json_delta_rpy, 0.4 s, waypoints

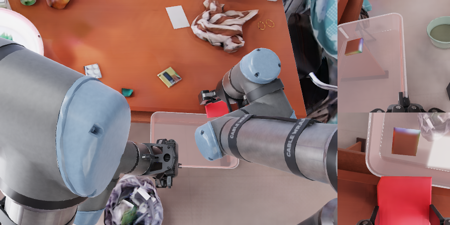R 462 -263 25, 26 5 -96, -16 99 0, 67. L 278 -141 -18, 14 -65 -75, -97 4 -22, 3. Camera -8 3 869, 45 -13 -88, -5 -99 12

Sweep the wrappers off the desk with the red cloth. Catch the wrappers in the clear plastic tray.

{"right": {"position": {"x": 92.9, "y": 55.5, "z": 20.0}, "rotation": {"roll": -0.1, "pitch": 0.1, "yaw": -5.0}, "grip": 0.30}, "left": {"position": {"x": 2.0, "y": 40.0, "z": 0.0}, "rotation": {"roll": 0.0, "pitch": 0.1, "yaw": 0.0}, "grip": 0.00}}
